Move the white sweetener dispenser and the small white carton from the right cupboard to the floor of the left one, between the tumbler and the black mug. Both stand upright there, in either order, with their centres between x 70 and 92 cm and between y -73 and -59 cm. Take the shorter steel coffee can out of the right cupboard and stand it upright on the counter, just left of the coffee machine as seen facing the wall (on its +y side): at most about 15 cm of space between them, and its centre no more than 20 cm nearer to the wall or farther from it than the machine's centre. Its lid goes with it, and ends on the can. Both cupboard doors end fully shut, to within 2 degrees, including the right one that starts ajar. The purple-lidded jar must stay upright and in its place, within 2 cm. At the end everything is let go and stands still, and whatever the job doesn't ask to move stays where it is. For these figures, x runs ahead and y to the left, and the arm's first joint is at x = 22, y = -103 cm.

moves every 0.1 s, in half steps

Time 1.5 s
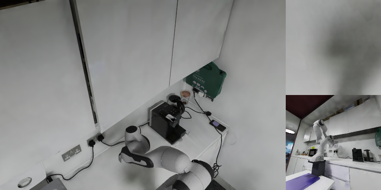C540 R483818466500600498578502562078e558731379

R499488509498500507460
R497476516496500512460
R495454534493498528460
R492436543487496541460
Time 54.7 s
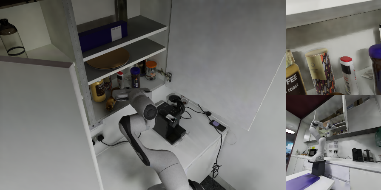C540 R480686493459522589591522536000e542737360

R512514587495506491500
R514514593495508493500
R516514596495508493500
R522514607494512496500
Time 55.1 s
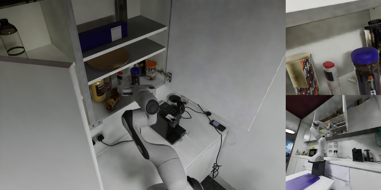C540 R486686501465523591593523530000e539735363

R510514592496508495500
R510514598495510498500
R512514602495510498500
R518516608494512500500
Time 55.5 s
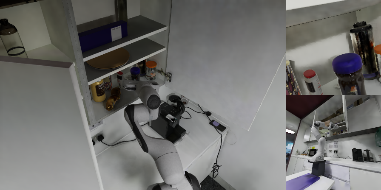C540 R493686511471524593594525523000e536732368

R509516595496510499500
R506516592496508499500
R499516585495506498500
R497516580495506498500
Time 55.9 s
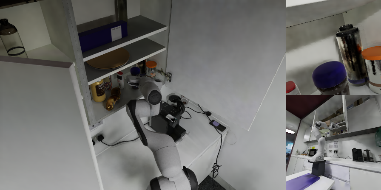C540 R498686519477525594595527516000e534730374

R493518575495506498500
R489518570495504498500
R482520562
R480520556497500497500
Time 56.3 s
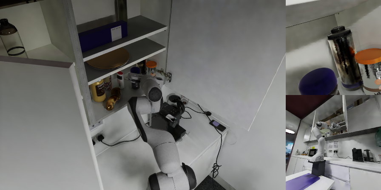C540 R501686524480526595595529512000e533729377

R479520554497500497500
R481520554
R482520556497502497500
R482520556
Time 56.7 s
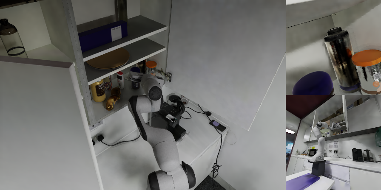C540 R502686526482526595595530510000e532729379

R478520551
R474522546496498495500
R473520542496498495500
R472520540496496495500
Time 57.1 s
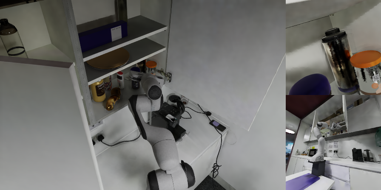C540 R503685527483526595595530509000e532728380

R474522539496496495500
R474522539496496495500
R477520536496496495500
R484514527
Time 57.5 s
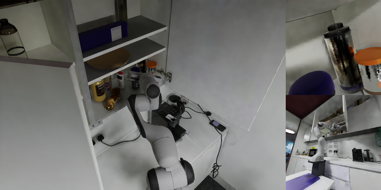C540 R500688531482528594595528510000e532728383

R493504515
hold
R502496495
R503498490
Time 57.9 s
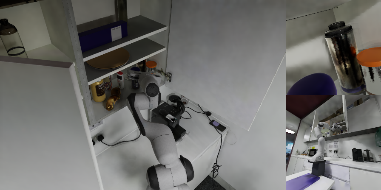C540 R499688533481528594595528511000e532727385

R503500490
R501504491
R501504491
R501504491
R503504490
R503504490
R502504493
R502506493
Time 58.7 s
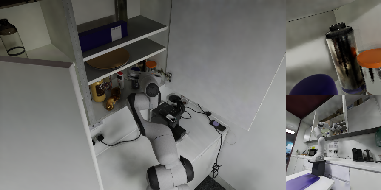C540 R499687533481527594595528511000e532727385

R502506495
R503506497
hold
hold
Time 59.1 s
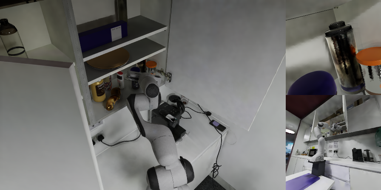C540 R499688532481528594596528511000e531727384

hold
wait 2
R509496514501504504500
R518494525503508508500
R531490550504516511500
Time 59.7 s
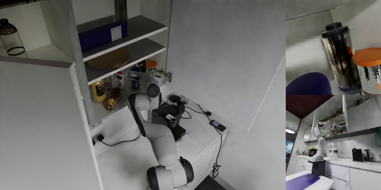C540 R502688533483527595596528509000e531727385

R537488574506520517500
R525488574505518515500
R519488593505516515500
R517486605505516515500
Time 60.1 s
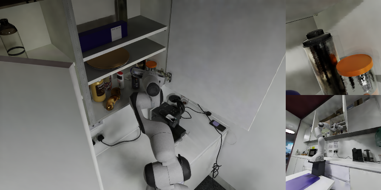C540 R508689540492525596595531500000e528727389

R515484607506516517500
R516484615506516517500
R516484620507516514500
R511484607507512512500
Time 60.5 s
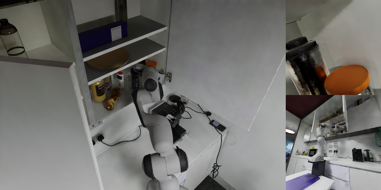C540 R511689552501524597593534491000e527726400

R509484601507508512500
R508484597505506513500
R506486593505504513500
R504488592504504511500
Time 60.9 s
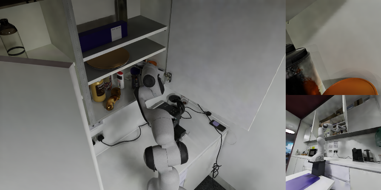C540 R513690563505522597593535487000e529726411

R502490582502502510500
R502490571502502510500
R502488559502500510500
R502488552502500510500
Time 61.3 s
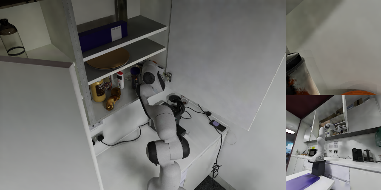C540 R514690570506522597592536486000e532727419

R500496540496500508500
R497502533490500508500
R495508527488500507500
R494510524485498505500
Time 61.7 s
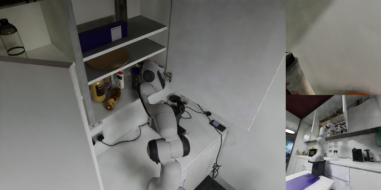C540 R514691572507526596592536484000e533727421

R494512524486496503500
R494514524489494504500
R492516524489494506500
R492516524491494505500
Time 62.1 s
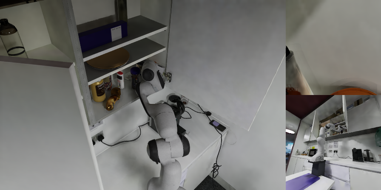C540 R514693572508529595593533482000e533727421

R491514522492494507500
R491514522492494507500
R491514522493494509500
R491514522493494509500
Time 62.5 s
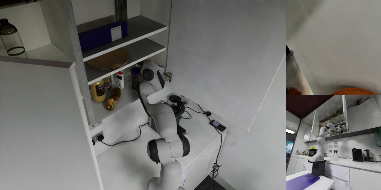C540 R514693572508530595593533482000e533727421

R491514522493494509500
R491514522492494507500
R491514522494496506500
R491514522496496506500
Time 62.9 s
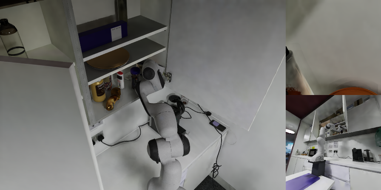C540 R514693573507531595592534482000e533727422

R492514518497496503500
R493514515
R492514513
R492514513
R491514505498498505500
R490512497496498508500
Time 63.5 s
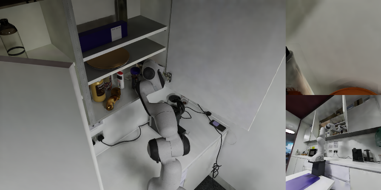C540 R514693573506531595592534482000e534728423

R490512484498498511500
R489512470498498511500
R490514455497498510500
R492514441498498507500
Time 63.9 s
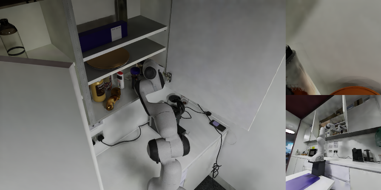C540 R513692572502533594591539484000e533727421

R498514430499498504500
R505514426
R513514423501500502500
R517514424503498501500
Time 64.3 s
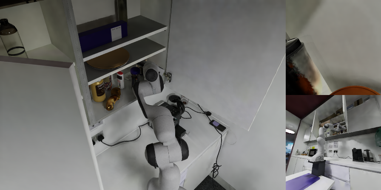C540 R512692564498534594590541487000e530726413

R521514424502496499500
R524514425501496497500
R527514433501496497500
R525514440
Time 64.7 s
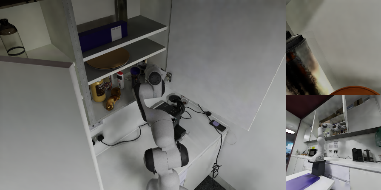C540 R514692557495534594591540491000e529725406

R521500452504498499500
R517484460504498499500
R515474454508492493500
R514464446510488488500
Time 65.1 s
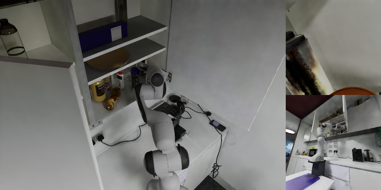C540 R515691554492533594593537494000e529725402

R517470430517482481500
R519480417521478475500
R522496409523476470540
R527512405525476470540
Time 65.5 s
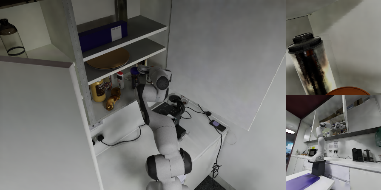C540 R516688546484527595597523510021e532726395

R531528410524476468540
R532540418523478470540
R528534437518486481532
R522536454514492486518
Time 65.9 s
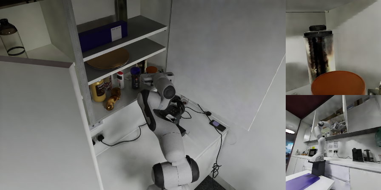C540 R518693538477522595597506522077e538727386

R516534469512494491500
R513532478511496494500
R515526482509496497500
R515520484508498499500
